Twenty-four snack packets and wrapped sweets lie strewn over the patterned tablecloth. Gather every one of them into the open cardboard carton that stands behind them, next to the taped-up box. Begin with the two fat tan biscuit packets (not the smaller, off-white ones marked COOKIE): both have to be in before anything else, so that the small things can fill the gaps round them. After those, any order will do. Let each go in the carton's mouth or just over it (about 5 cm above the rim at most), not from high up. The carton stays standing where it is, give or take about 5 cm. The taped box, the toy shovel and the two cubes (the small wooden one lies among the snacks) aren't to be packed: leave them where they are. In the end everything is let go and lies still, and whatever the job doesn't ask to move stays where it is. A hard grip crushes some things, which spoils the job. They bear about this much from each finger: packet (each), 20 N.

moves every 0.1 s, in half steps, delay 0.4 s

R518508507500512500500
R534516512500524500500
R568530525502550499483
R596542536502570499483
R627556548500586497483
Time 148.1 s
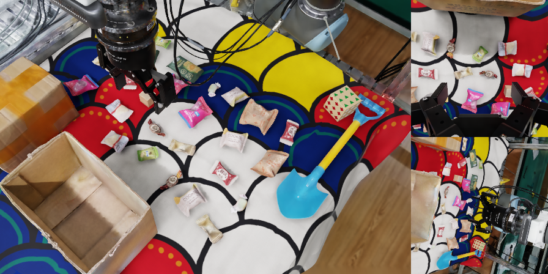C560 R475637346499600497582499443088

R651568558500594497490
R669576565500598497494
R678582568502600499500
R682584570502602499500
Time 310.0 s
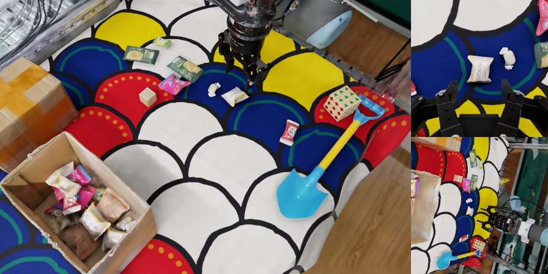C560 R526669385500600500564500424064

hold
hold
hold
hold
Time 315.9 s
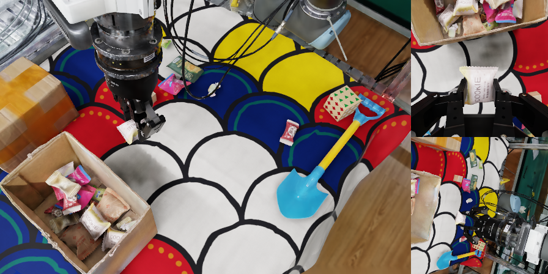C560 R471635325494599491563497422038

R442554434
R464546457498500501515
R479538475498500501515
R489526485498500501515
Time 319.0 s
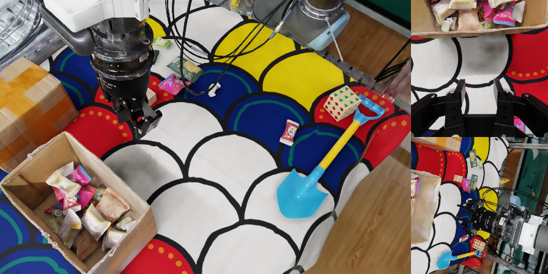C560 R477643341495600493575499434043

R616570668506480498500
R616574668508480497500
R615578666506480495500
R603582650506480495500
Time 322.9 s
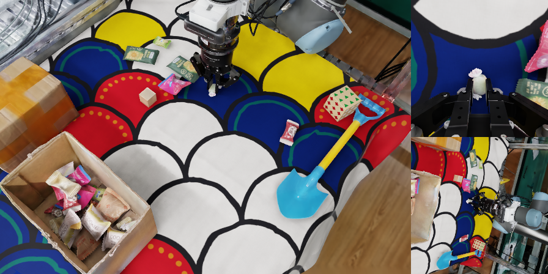C560 R512685393500600500589500454020

R496382491
R498414494
R499444496
R500466497
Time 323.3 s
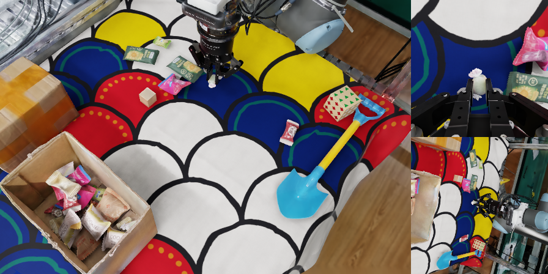C560 R511672392500600500589500454020

R499482498
R499488498
R499492498
R500494500
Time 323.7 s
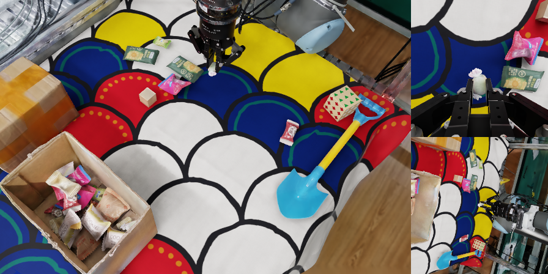C560 R511663391500600500589500454020

hold
hold
hold
hold
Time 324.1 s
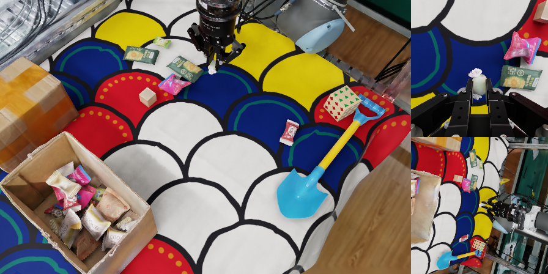C560 R511662391500600500589500454020

hold
R494480492498500501500
R489460485
R475426466497500502500
R462400448
R438396416495500504500
R418400389495500504500
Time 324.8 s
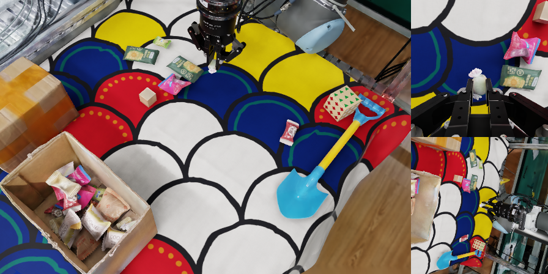C560 R510660391500600499589500453020

R401420365494500505500
R388438347495500504500
R381454337495500504500
R376464331494500505500
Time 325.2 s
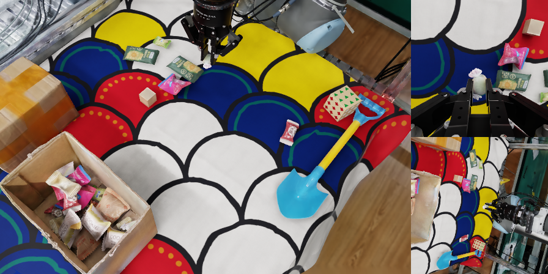C560 R505648384498600498588500453020

R373468327494500505500
R373472327494500505500
R372474326494500505500
R373476327495500504500
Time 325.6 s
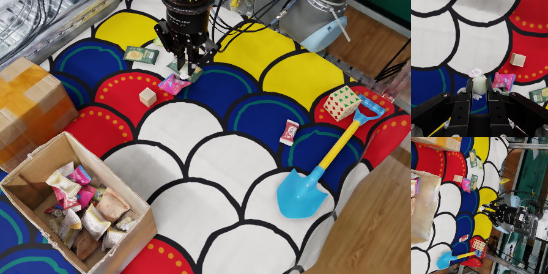C560 R491641366497600496588501453020

R372480326495500504500
R372482326495500504500
R373496327495500504500
R375508329495500504500
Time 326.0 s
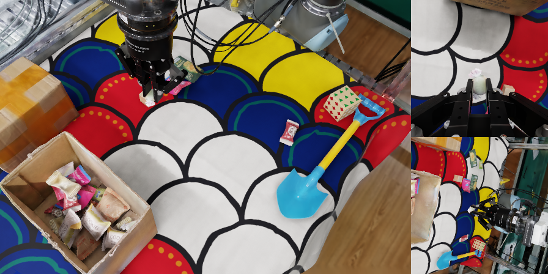C560 R476637345495600493588501453020

R389530348495500504500
R406548368495500504500
R431554402
R450554428495500504500
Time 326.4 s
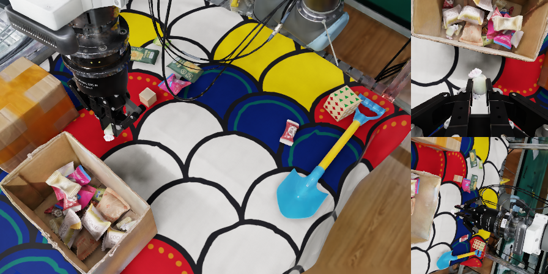C560 R458635322493599490588502453020

R468546454497500502540
R483538473498500501540
R491526484498500501540
R497520492500500500540
